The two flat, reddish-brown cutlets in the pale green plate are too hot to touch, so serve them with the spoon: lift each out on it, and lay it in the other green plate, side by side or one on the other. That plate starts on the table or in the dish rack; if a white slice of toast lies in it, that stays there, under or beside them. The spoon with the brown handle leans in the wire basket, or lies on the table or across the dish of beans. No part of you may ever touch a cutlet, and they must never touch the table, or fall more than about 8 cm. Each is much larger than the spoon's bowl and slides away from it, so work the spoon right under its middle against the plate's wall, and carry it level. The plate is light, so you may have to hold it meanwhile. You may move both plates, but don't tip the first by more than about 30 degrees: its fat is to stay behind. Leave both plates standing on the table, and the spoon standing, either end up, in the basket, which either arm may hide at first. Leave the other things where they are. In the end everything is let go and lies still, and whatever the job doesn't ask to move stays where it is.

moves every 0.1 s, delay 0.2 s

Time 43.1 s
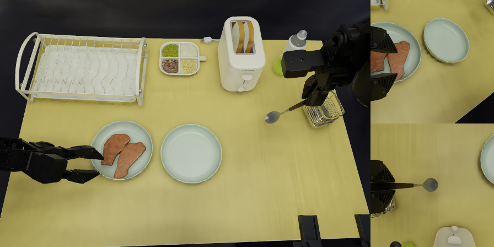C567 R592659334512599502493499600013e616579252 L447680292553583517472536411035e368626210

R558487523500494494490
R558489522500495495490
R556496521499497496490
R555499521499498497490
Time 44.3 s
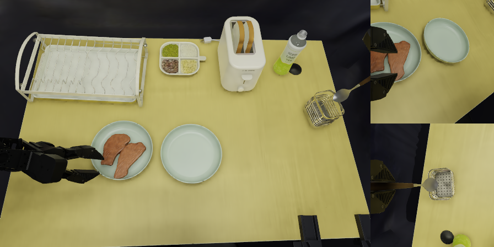C567 R641653353523597504479502598013e602592271 L447680292553583517472536411035e368626210

Re503495496
Re503495496
Re503495496
Re503494496
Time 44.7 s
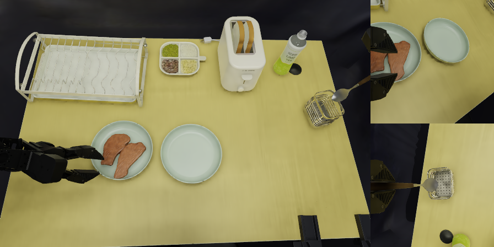C567 R641653353523597504478501598013e602593271 L447680292553583517472536411035e368626210

Re503494496
Re504494496
Re503494496
Re503494496
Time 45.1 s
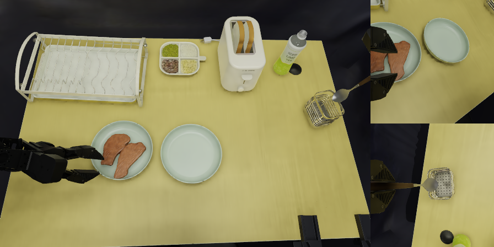C567 R641653353523597504479501598013e602593271 L447680292553583517472536411035e368626210

Re504494496
Re504494496
Re504494496
Re504494496
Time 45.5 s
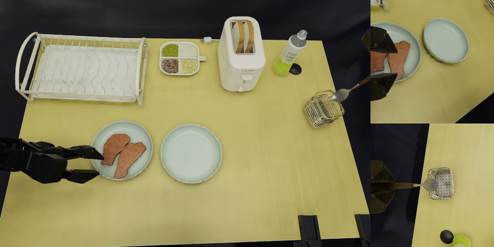C567 R641653353523597504478501598013e602593271 L447680292553583517472536411035e368626210

Re504494496
R500505499e509493492
R499509498e512492489
R496516498501499499490e516490485
R496522497501498498490
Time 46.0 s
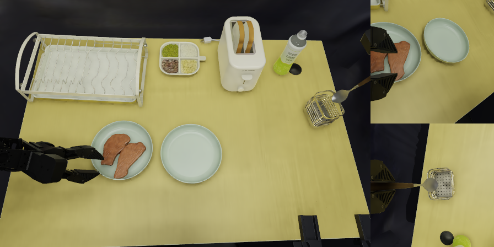C567 R641655353523597503479502598013e603592270 L447680292553583517472536411035e368626210

R494527495
R494529496500498500490
R493530497
R493530497
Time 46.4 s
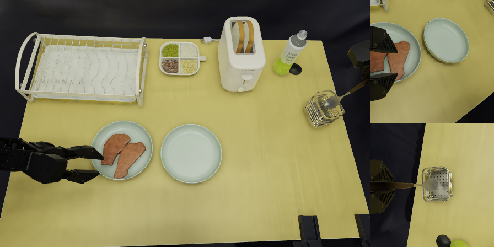C567 R638666352524597505476501597013e609591265 L447680292553583517472536411035e368626210

R493529497
R494526497
R496520497
R496516498
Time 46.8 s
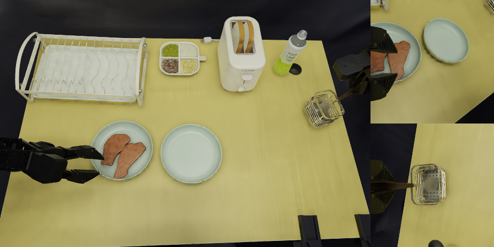C567 R636676351524597506476500597013e610592264 L447680292553583517472536411035e368626210

R498510499
R499506499
R500502500
hold
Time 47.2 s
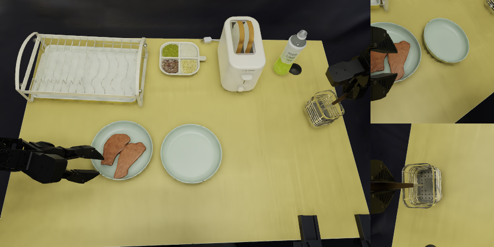C567 R635681351524597505476501597013e610594264 L447680292553583517472536411035e368626210

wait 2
R500501500500500500514
R500501500500500500509
R500500500500500500507
hold
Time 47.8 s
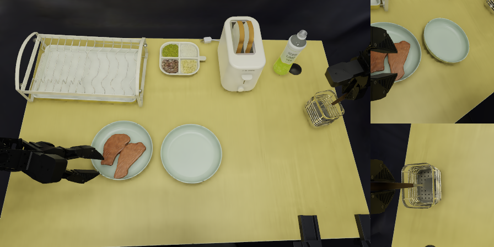C567 R635682351524597505476501597020e610594264 L447680292553583517472536411035e368626210

hold
hold
hold
R500500500500500500522
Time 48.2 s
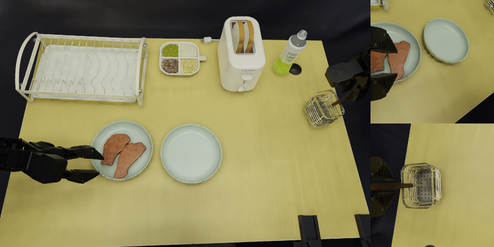C567 R635682351524597505476501597021e610594264 L447680292553583517472536411035e368626210

R500500500500500500522
R500500500500500500517
R500500500500500500506
hold
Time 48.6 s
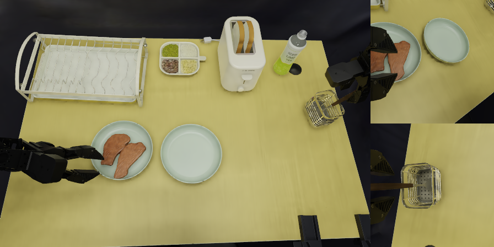C567 R635682351524597505476501597039e610594264 L447680292553583517472536411035e368626210

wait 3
R499496500
R498491500
R495480500
R493472500
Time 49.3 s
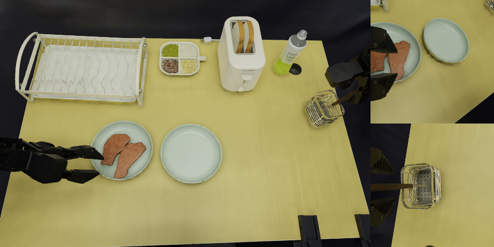C567 R634681350524597505476501597043e611593264 L447680292553583517472536411035e368626210

R492464501
R493461500
R495461501
R497462502
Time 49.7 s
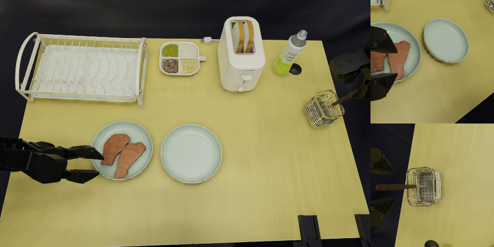C567 R632668349525597504476502597043e611588262 L447680292553583517472536411035e368626210

R498471502
R498479503
R498490501
R498495502
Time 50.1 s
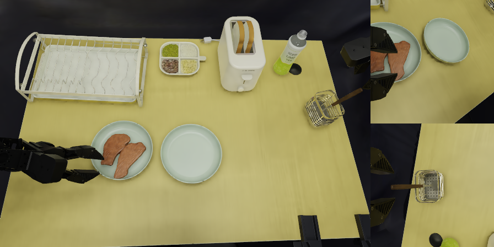C567 R632658349525597505476501597043e611585260 L447680292553583517472536411035e368626210

R499498501
hold
hold
hold
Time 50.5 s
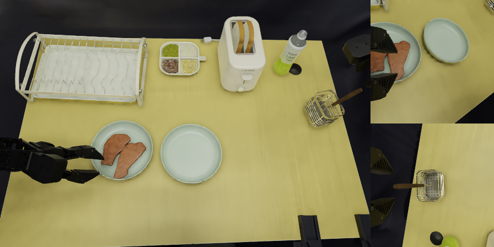C567 R631656350525597505476501597043e611584260 L447680292553583517472536411035e368626210

hold
hold
hold
hold
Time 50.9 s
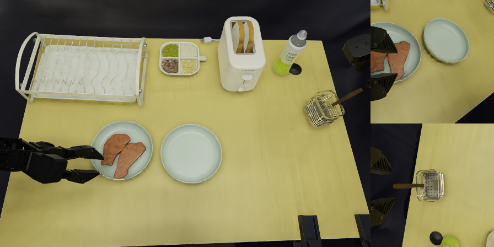C567 R631656350524597505476501597043e611584260 L447680292553583517472536411035e368626210

hold
hold
hold
hold
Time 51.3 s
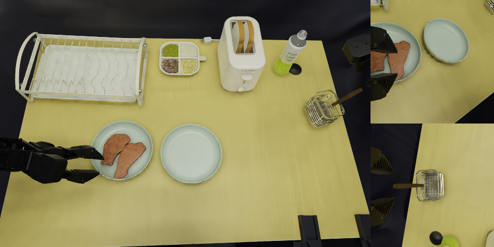C567 R631656350524597505476501597043e611584260 L447680292553583517472536411035e368626210

hold
hold
hold
hold
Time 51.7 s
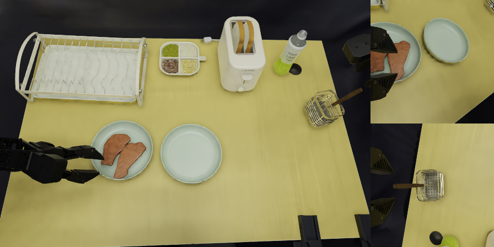C567 R631656350524597505476501597043e611584260 L447680292553583517472536411035e368626210

done
